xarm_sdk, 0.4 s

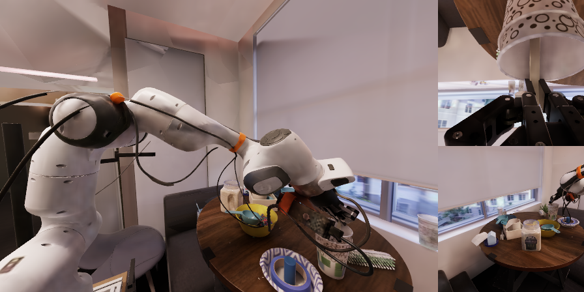R 707 -257 152, 68 -11 -72, 15 99 0, 10. Camera 216 -455 401, 43 90 -7, 90 -44 -2
arm.set_servo_cartesian([706.6, -256.5, 152.4, -179.9, 43.7, 171.3])
arm.set_gripper_position(97)

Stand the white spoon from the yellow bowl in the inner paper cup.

arm.set_servo_cartesian([707.1, -253.2, 153.3, -180.1, 43.9, 171.4])
arm.set_gripper_position(2)
